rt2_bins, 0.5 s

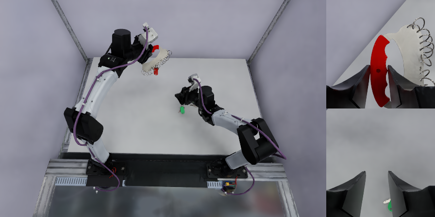R 370 -65 150, 73 64 -26, 58 -77 -25, 39. L 478 92 348, 73 -60 -33, -69 -66 -31, 29. Camera -165 4 955, 48 2 -88, 2 -100 -1

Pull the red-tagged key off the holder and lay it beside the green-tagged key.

0 142 148 161 144 74 165 139 128 128 128 128 128 128 255
